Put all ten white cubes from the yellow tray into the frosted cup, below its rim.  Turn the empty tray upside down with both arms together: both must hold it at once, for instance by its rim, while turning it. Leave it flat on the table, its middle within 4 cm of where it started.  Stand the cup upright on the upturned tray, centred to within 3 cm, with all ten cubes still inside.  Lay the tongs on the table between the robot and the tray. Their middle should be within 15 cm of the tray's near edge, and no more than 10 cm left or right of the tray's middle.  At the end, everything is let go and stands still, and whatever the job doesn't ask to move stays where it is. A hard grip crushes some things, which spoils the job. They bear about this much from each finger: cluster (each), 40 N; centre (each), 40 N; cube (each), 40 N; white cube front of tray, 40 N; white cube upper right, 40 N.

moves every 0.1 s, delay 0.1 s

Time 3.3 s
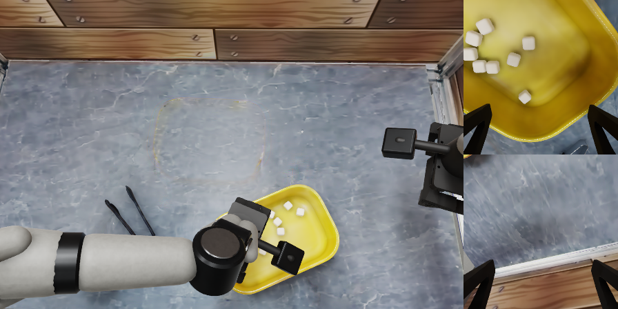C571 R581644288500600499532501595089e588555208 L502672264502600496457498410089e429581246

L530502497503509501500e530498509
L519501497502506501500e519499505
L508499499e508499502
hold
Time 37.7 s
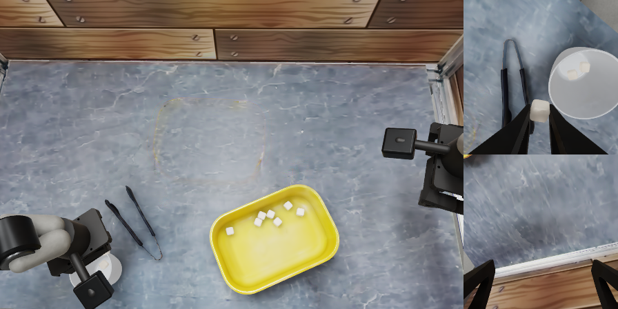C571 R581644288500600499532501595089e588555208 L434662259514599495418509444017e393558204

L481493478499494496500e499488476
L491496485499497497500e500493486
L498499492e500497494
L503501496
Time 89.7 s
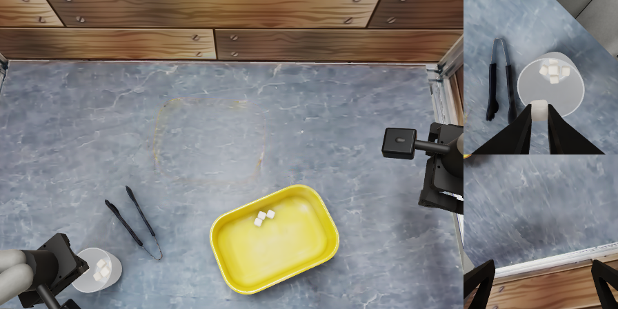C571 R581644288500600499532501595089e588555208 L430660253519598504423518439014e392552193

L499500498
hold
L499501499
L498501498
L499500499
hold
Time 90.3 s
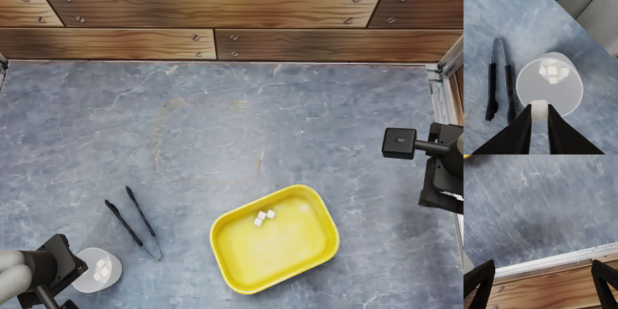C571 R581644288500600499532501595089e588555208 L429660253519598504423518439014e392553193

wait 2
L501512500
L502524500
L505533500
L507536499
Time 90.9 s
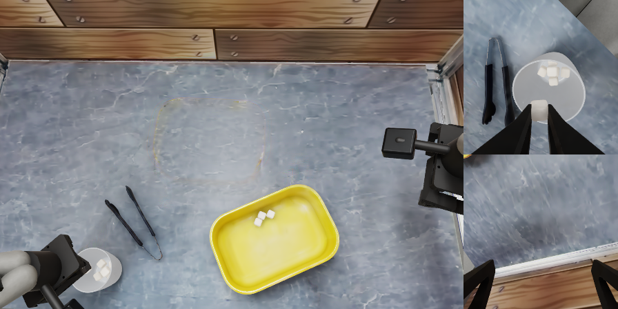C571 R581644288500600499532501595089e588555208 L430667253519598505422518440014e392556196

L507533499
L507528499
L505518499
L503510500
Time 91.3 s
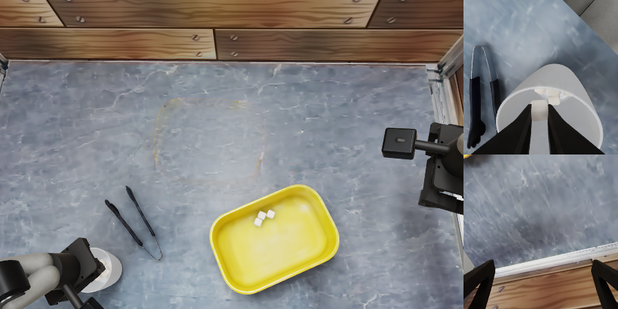C571 R581644288500600499532501595089e588555208 L432677253520598504422518440014e391561202

L501504501500500500514
L500502501500500501508
hold
hold
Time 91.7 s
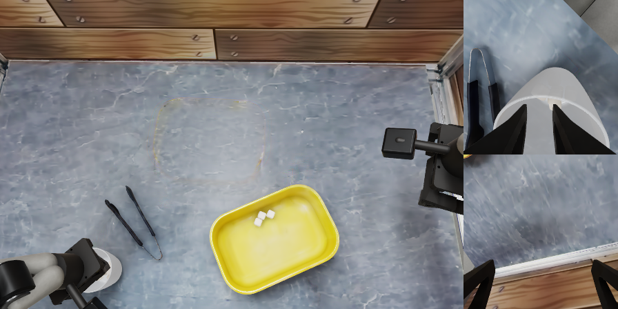C571 R581644288500600499532501595089e588555208 L432678253520598504422518440023e391562203

hold
hold
L498490499
L495479498
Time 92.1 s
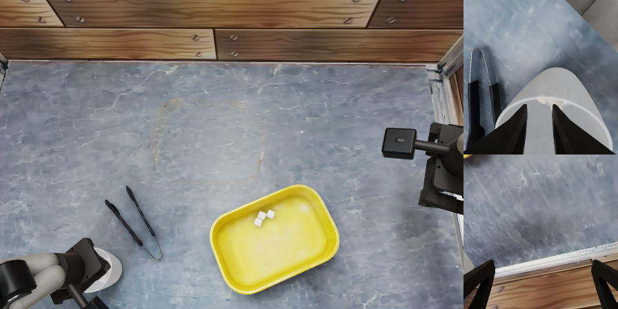C571 R581644288500600499532501595089e588555208 L432678253519598504422518440023e391562202

L500462501502507503500
L505452504504513506500
L519464509505514506505
L526481512504512505505
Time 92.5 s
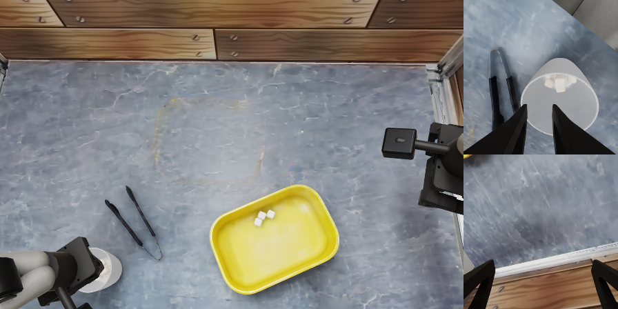C571 R581644288500600499532501595089e588555208 L435662254514599506414515452024e392556198

L531491511503511505500
L536496512503511504505
L536501515503511504505
L536504514503512504500
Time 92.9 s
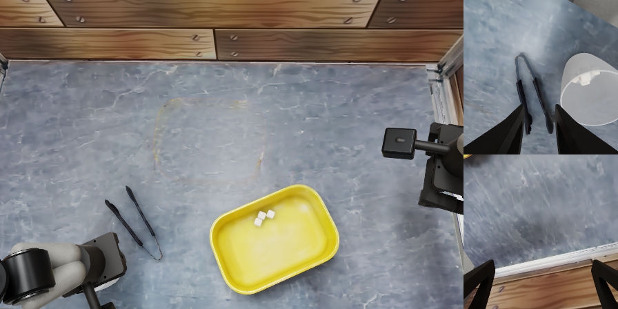C571 R581644288500600499532501595089e588555208 L447662257508599507407510466030e393558204

L537504513503512504500
L537505511503511504500
L537504512503511504500
L537505512503511504500
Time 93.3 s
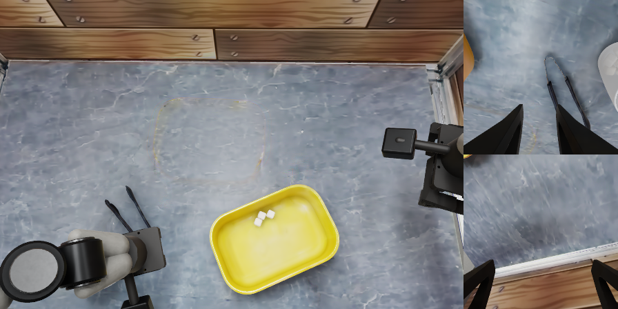C571 R581644288500600499532501595089e588555208 L462664261503599510402505482030e397564216

L537505513503511504500
L536505513503511504500
L536505513503511504500
L537505513503512504500
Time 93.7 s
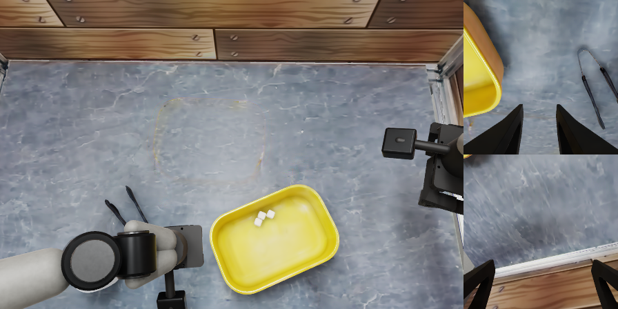C571 R581644288500600499532501595089e588555208 L474666264499599514400500495030e403571226

L537505512502512504500
L538505511502512504500
L537505511503511504500
L537505510503511504500
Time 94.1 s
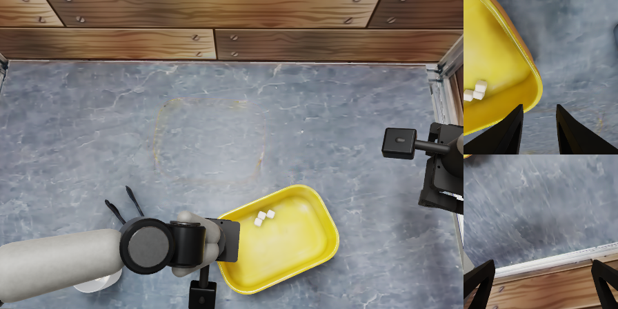C571 R581644288500600499532501595089e588555208 L489669269495598519401492512030e414578238

L536508511502511503500
L536510512502511503500
L534511511502510504500
L527507507502507502500
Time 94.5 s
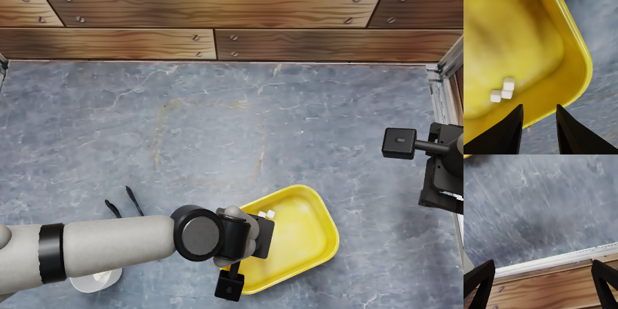C571 R581644288500600499532501595089e588555208 L501673272492597523404487525030e424583244

L518510506501504501500
L510514505
L506516505500501500500
L508512502
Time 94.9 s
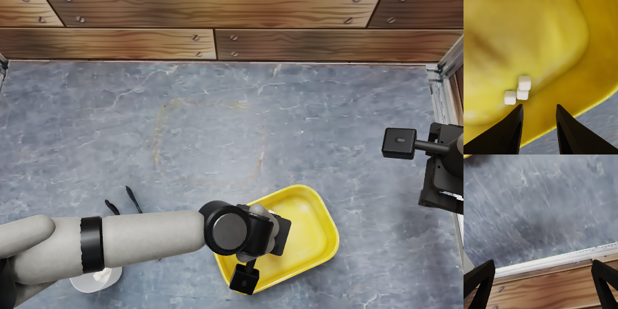C571 R581644288500600499532501595089e588555208 L506677275491596525406483529030e432588247

L507510501499502499500
L505508501
L504507501500501500500
L504506500
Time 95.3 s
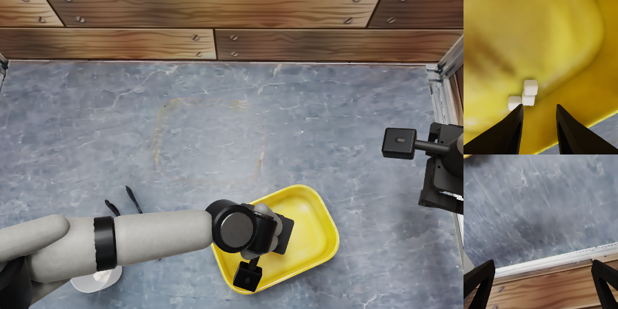C571 R581644288500600499532501595089e588555208 L508681276491596525406483530030e435591247

L505505500
L503506500
L503506500499501500500
L503505499
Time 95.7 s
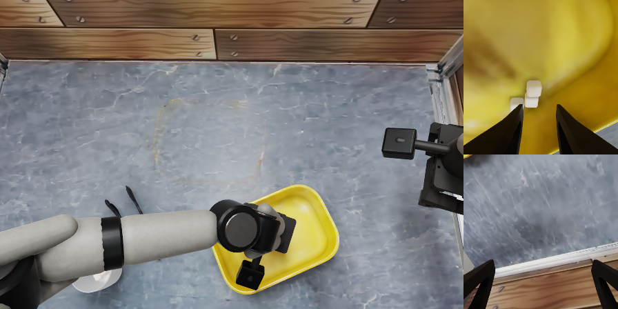C571 R581644288500600499532501595089e588555208 L509683277491596526406483531030e436592247

L503502499
L502501499
hold
hold
hold
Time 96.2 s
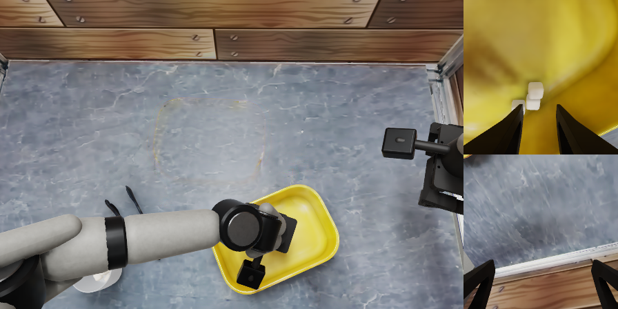C571 R581644288500600499532501595089e588555208 L510684277491596526407483531030e437593248

hold
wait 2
L500504500500503499500
L499508500500505499500
L498511501
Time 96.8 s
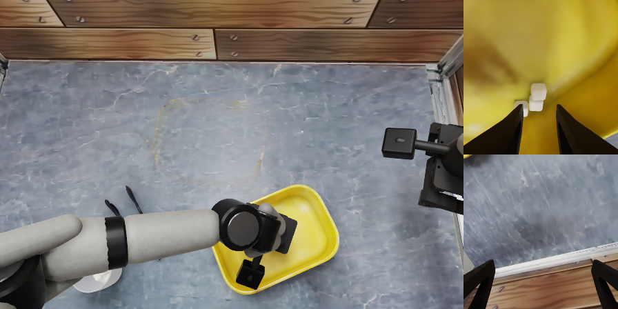C571 R581644288500600499532501595089e588555208 L510685277493596526408484535030e437593247

L498512499
L499512499
L500512499
L500508500
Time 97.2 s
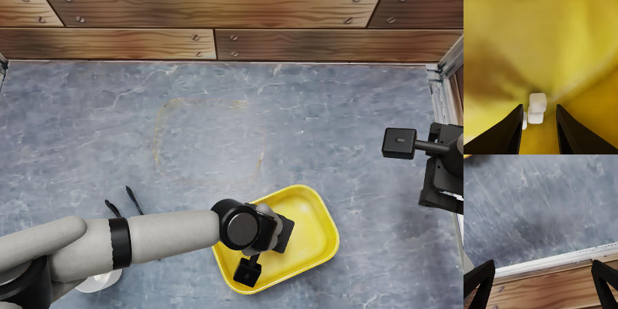C571 R581644288500600499532501595089e588555208 L510689278493596526408484535030e438595247

L500504498
L500502499500500501495
L499502499500500501495
L499502499500500501490
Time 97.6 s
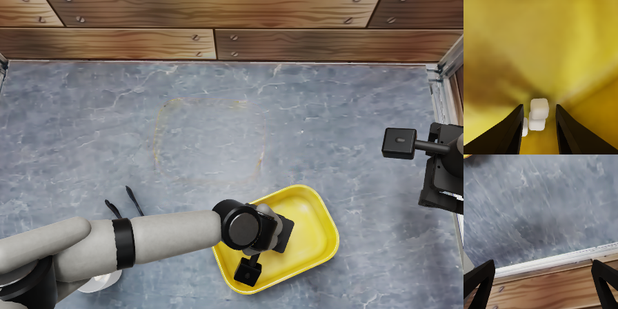C571 R581644288500600499532501595089e588555208 L510690277493596526408484535026e439596247

L499501499500500500490
L498501499500500500490
L498501499500500501491
L499501499500500501492
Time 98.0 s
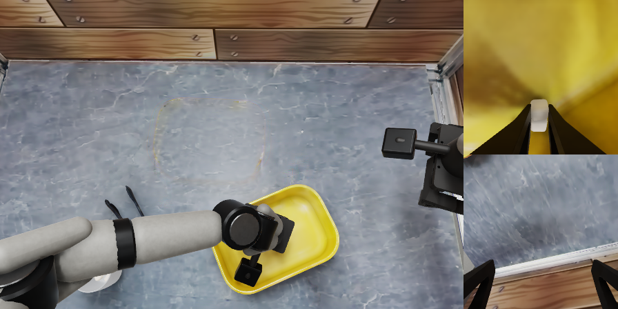C571 R581644288500600499532501595089e588555208 L510690277493596526408484535015e439596247

L499501499500500500493
L499501499500500500495
L499501499500500500495
L500489497500500500505
